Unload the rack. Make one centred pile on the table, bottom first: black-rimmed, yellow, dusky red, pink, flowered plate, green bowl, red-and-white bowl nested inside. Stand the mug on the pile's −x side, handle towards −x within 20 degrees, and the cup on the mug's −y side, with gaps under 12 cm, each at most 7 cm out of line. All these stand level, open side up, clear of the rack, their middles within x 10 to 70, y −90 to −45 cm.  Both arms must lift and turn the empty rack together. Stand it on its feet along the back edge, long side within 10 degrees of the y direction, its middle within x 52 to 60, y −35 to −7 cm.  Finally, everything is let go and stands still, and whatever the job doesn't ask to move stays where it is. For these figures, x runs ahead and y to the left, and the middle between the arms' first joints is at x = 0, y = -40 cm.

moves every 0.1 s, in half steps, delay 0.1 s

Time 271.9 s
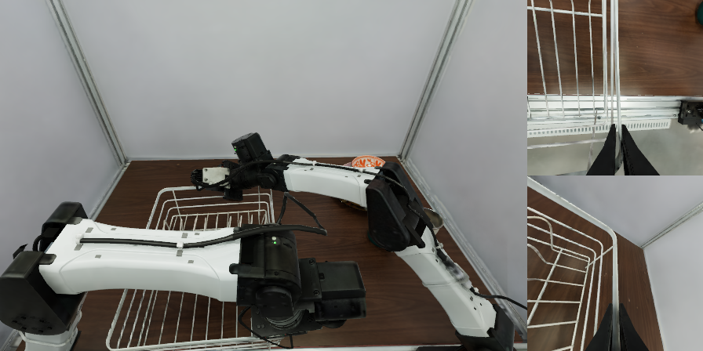C538 R461631397419550530495443582008 L509630309512596526599486505006

R582456588509542504493 L452490536513544506494
R569442575515534505493 L460492534514538508494
R571438574515536505493 L456494539516540507494
R573440573516536504493 L454496544516542507494
R570446569515534505493 L455498541515540505494
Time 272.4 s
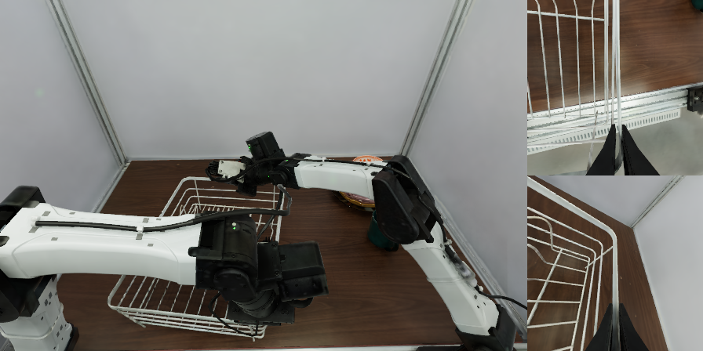C538 R473632409428552546512444582008 L501629313518595524598486485006

R578446570514538503493 L452496548513544506494
R583444571515540502493 L449496555515546505494
R573444563515536502493 L455498553515542505494
R579444564515538502493 L450498561515544505494
R583444564515542502493 L446496568516546504494
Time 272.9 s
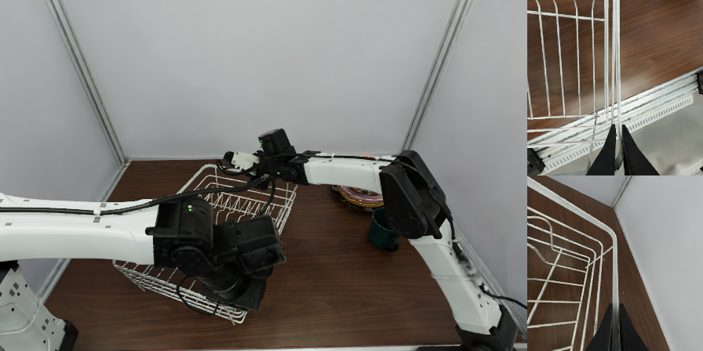C538 R485632419440552560529444578008 L491629319523595519592485464006

R573446554517536501493 L454500559515542505494
R574444553517536501493 L451498565515544505494
R576442552516538500493 L449498571516544504494
R571444548516534500493 L455498568516540504494
R574444544516536500493 L453498573515544502494
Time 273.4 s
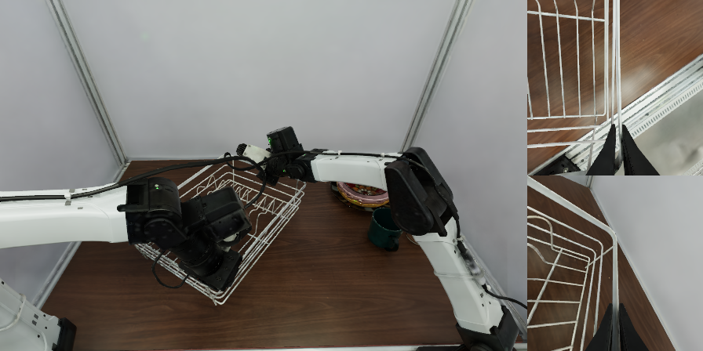C538 R496633427454552572545444569008 L480629328527595514582485445006

R576444540515538498493 L454498577515544502494
R573446540515538498493 L455498576515544502494
R571446536515538498493 L452498583515544502494
R571448532512540497493 L450498584514546503494
R569450528511538495493 L452498586514546503494
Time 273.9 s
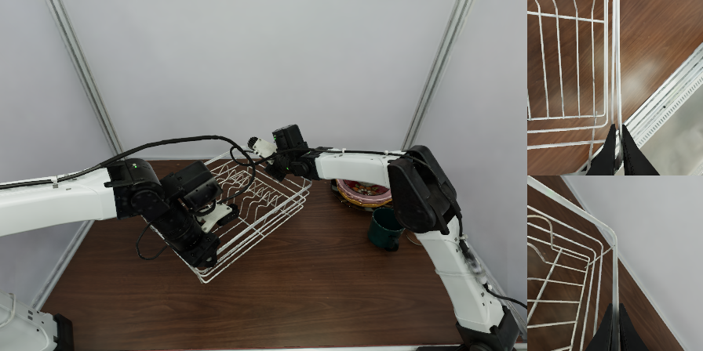C538 R506632433469551580558443558008 L471629339531595509570484430006

R568450527511538495493 L451498588514546503494
R568452524510540494493 L454498594513546502494
R568454524507540493493 L458498596513546502494
R570456523505540490493 L459500602512548504494
R567460522505540490493 L460504607512548504494
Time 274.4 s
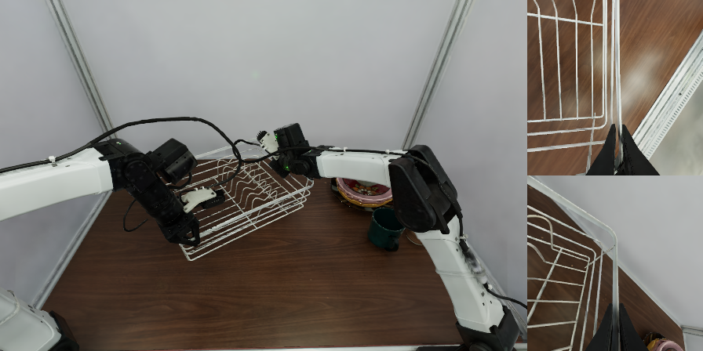C538 R514629437485548586569443544008 L461627352534594504554484418006

R564472517504540491493 L457508606510548505494
R557486512501540490493 L455516607508548505494
R550498509498540492493 L455520607506548506494
R545506508498540492493 L452524606506548506494
R543510505496540493493 L455528607506548506494
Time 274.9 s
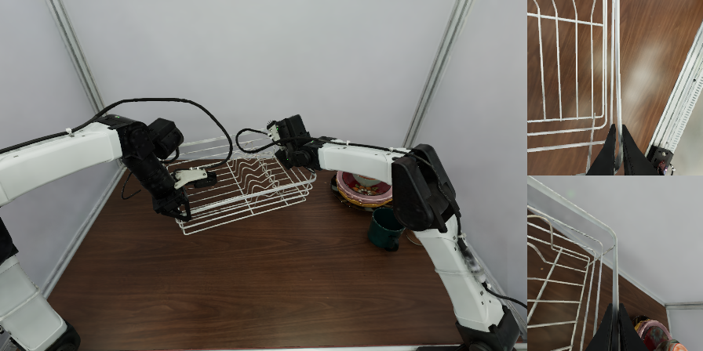C538 R522625441503546589576442528008 L453626368535594500537486408006

R541512498495540491493 L455530607505548504494
R537508496497536490493 L462530596505544504494
R537512492497536490493 L467536595507544503494
R535518488495536489493 L467544595507544503494
R532524487495536489493 L470552593507542503494
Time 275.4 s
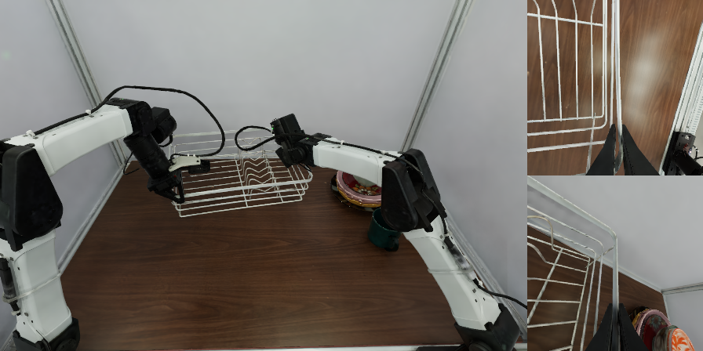C538 R526627443516547587581444516008 L446626382534594493522485404006

R531532486497534488493 L472560589507542503494
R528538481496530486493 L483568571505536501494
R527538479498526485493 L489570558507534500494
R522534479500520484493 L493570546509528499494
R522528479500518484493 L496568540510524501494
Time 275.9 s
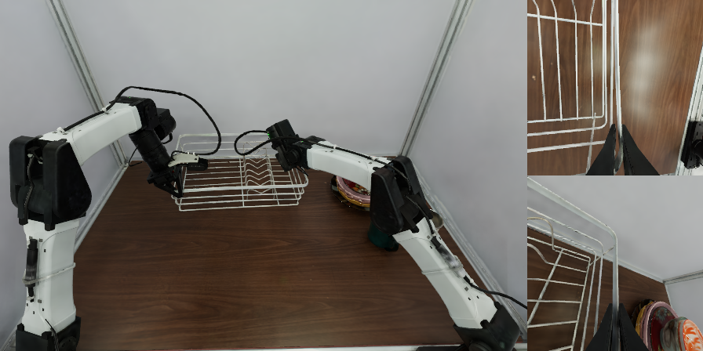C538 R527634444522550584583445511008 L443632390532594488512483402006

R522522479501518483493 L498564539512522500494
R521524480501516483493 L499568536510522501494
R521526480501516483493 L499568536510520501494
R519530481502516485493 L499566536510518501495
R519526481501516483493 L499562536510518501495
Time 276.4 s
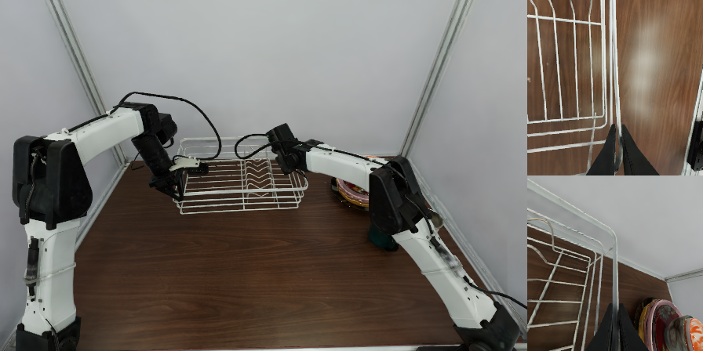C538 R528637444523551583583445510007 L443636391532594488510484402006

R517524482504516484493 L499562536512518500495
R517524482504516484493 L499562536511518498495
R517522482504516484493 L499558536509518499495
R517516482504514484493 L497550534510518501495
R517512482502514485493 L497546534510518501495
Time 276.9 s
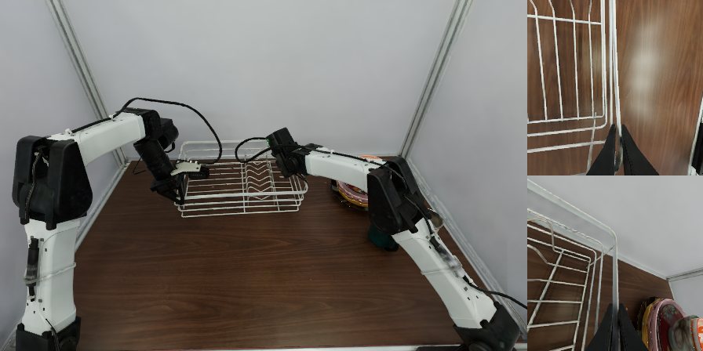C538 R528640444524550583583445510007 L443639391532594488510484402006

R517512482502514485493 L497544534510518501495
R518510480500514481493 L500544531509516499495
R518510480500514481493 L500544531509516499495
R519510481501514483493 L499542529507516500495
R521510485500514484493 L500536523506514499495
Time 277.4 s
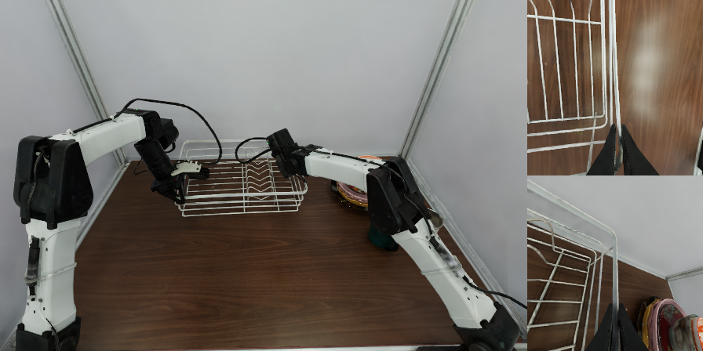C538 R529640444526549583583444507007 L442641393532594489507486401006

R517508485499510487493 L499524514504510500495
R509508488498506489493 L500508507503506501495
R510508489498506489493 L501508506
R508508490497504490493 L503506505
R507508493497502490493 L503506505
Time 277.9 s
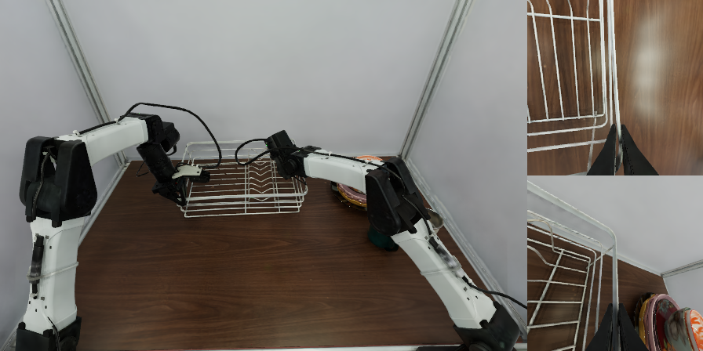C538 R530640443530547583582442503007 L442643394532594489503488401006

R507508496498502492493 L503506505
R506508499498500492493 L505506504
R506506499498500492493 L505506504
R504506500497500495493 L504506502
R504506500497500495493 L504506502
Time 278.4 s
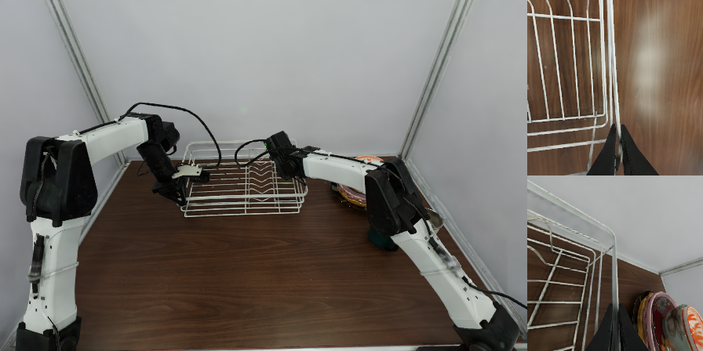C538 R530640442532547582581441502007 L442643394532594489502488401006

R503506501497498495493 L504506502
R503506501 L504506502
R503506501 L504506502
R503506501 L504506502
R503506501 L504506502
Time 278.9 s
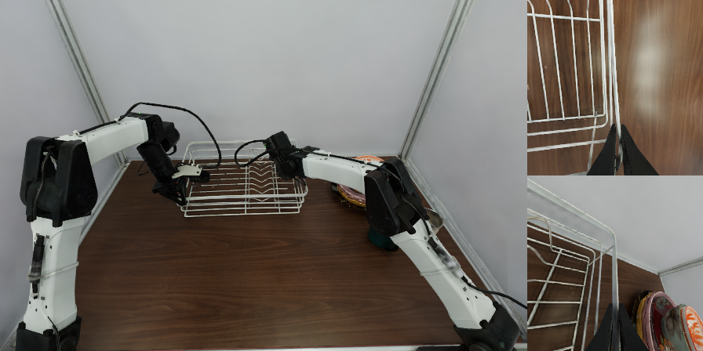C538 R531640442532547582580440502007 L442643394532594489502488401006

R503506501 L504506502
R503506501 L504506502
R502506499497500499514 L504506502500498500514
R502506499497500499511 L504506502500498500513
R500506500498500501522 L503506501500498500524
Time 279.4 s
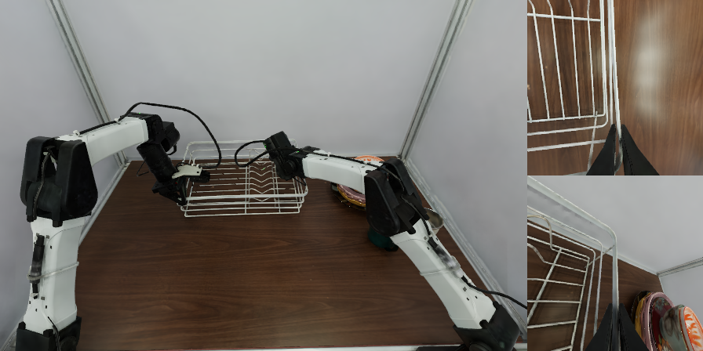C538 R532640442535546582577436503018 L442645397531595492503491400017

R490504503502498511512 L502494485495502499513
R486504504501496513508 L500488477492502498508
R484502505502496515500 L498488471490502499500
R486500504501496513500 L499488472490502499500
R486500504501498513500 L501488474492502498500
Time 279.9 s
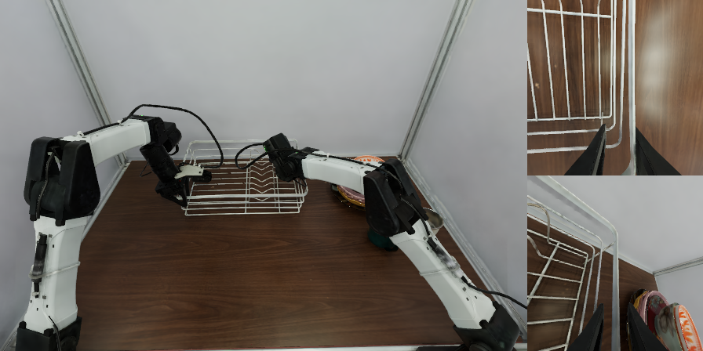C538 R532641441535546581576435503029 L442646399531595494504492400029

R486494499502498511500 L498484478492502498500
R484488496502498508500 L496478482495502499500
R476476484 L493462488
R470462474 L491446496
R458444451499500503517 L486420497506502499516
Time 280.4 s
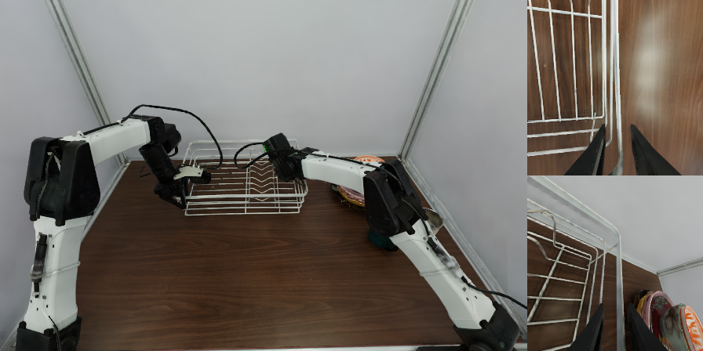C538 R530641441533547582579438504029 L442643395531594488504486401029

R449422432502500503517 L482406497511502498516
R456414431504502502511 L480414491512502497511
R476420437505504501500 L483418487513504499500
R486416450507504503500 L488422491517504497500
R494412459508504505500 L492430495517504497500
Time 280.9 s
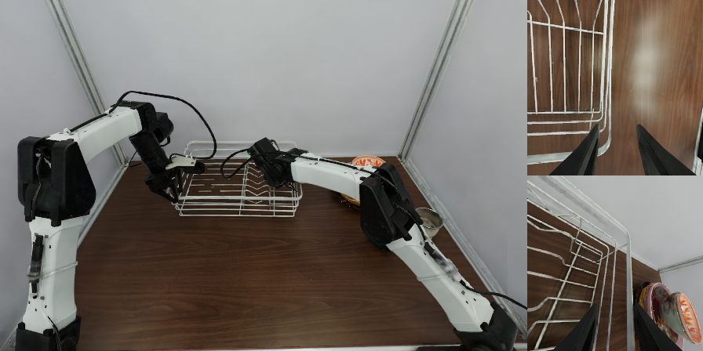C538 R521639430532550580578438507045 L439634393532594489505487401045

R499412468509504504500 L493440500517504497500
R503412475511506503500 L495450503515504498500
R506410480512506504500 L495452503517504497500
R507408481512506504500 L496450505517504497500
R506404482515506505500 L494450506518504499500
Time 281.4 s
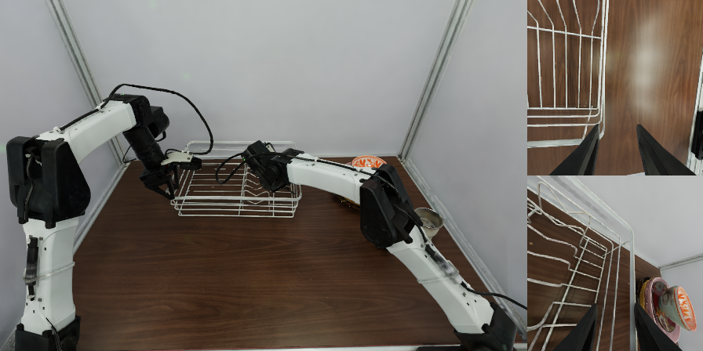C538 R519639425532552579578438509045 L439630392532594490504488401045

R506398482515506505500 L493450504517504497500
R505398485516504504500 L494454506517504497500
R506400491516504504500 L495458508517504497500
R509402495516506504500 L498460508517504497500
R512408497516506504500 L499462510517504497500
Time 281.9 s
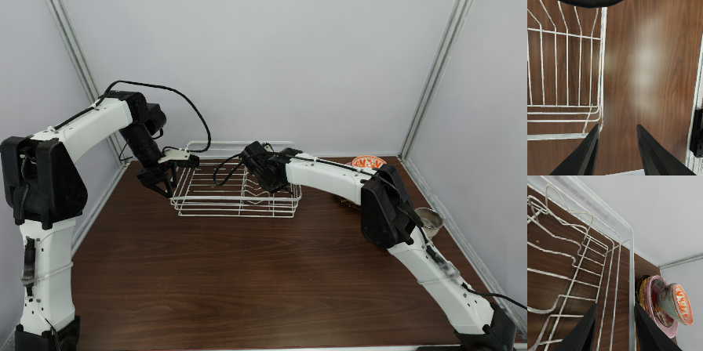C538 R518637423532552579578438509045 L438628391532594490504488401045

R512414497516506504500 L499464510517504497500
R511416498516504504500 L499464510517504497500
R509422499514504503500 L499466510515502498500
R506442499509502504500 L499476510512502500500
R502476499 L501492509507500500500
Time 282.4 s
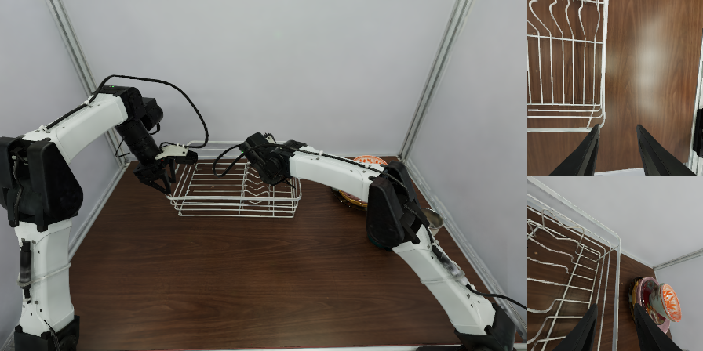C538 R519625423532547582580440503045 L438622392533594496503495400045

R500506500 L500506504
R497518499 L498512501
R498518501 L498512501
R498518501 L500510500
R497516502 L500510500
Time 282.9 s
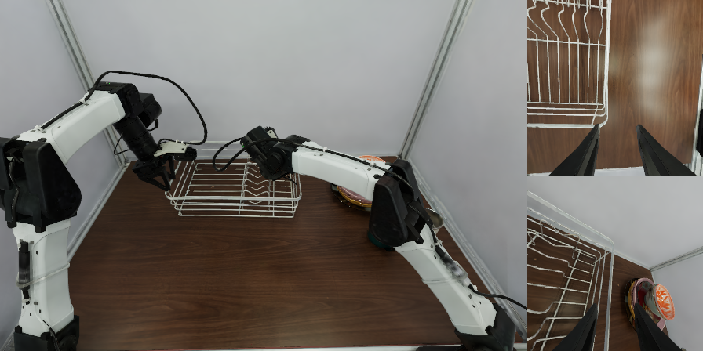C538 R520624423533547582580440502045 L438622392533594497503496400045

R497516502 L500508500
R497516502 L502508499
R497516502 L502506499
R497516502 L502504499
R497516502
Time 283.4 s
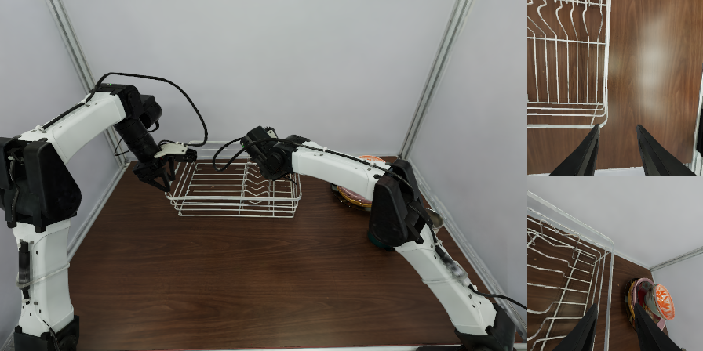C538 R520624423533547582580440502045 L438623392533594497503496400045

R497516502
R497514502
R497510499
R498502501
hold
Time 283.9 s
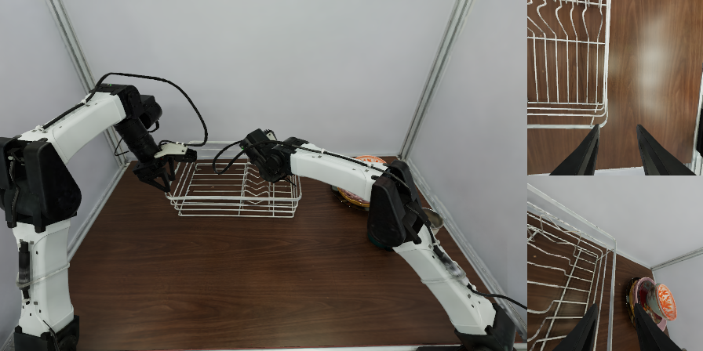C538 R520626423533547582579439503045 L438623392533594497503496400045

hold
hold
R500496500
R500496500
R500496500
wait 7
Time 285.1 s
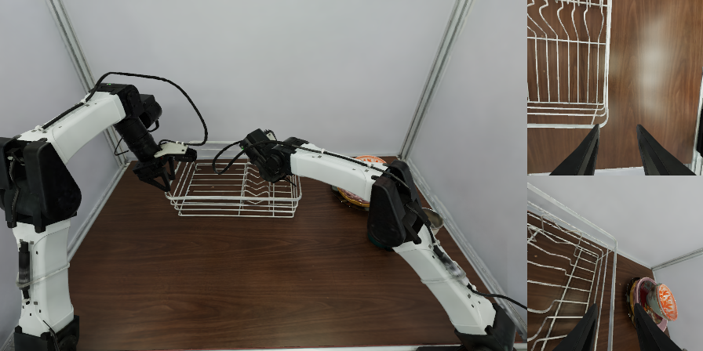C538 R519626423532548582580440504045 L438623392533594497503496400045

done
